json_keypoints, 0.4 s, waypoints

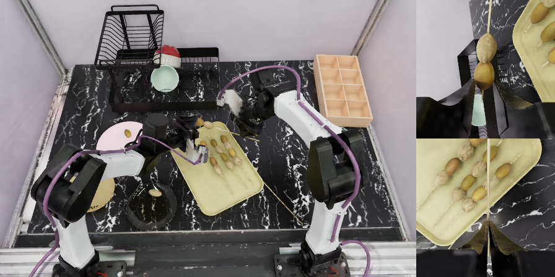R 381 -142 123, 17 52 -84, 95 -32 -1, 2. L 424 6 128, 54 -77 -34, -38 14 -92, 23. Camera -151 -25 956, 53 -1 -85, -4 -100 -1
{"right": {"points": [360.9, -204.2, 224.0, 370.7, -138.5, 123.5, 391.2, -145.5, 123.3]}, "left": {"points": [358.7, 98.4, 168.4, 415.5, 9.1, 107.9, 431.7, 3.1, 147.4]}}

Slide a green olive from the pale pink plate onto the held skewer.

{"right": {"points": [364.5, -197.8, 228.0, 376.1, -128.5, 130.2, 395.2, -134.6, 130.2]}, "left": {"points": [349.9, 59.1, 160.7, 397.5, -37.0, 102.9, 412.8, -43.1, 140.1]}}
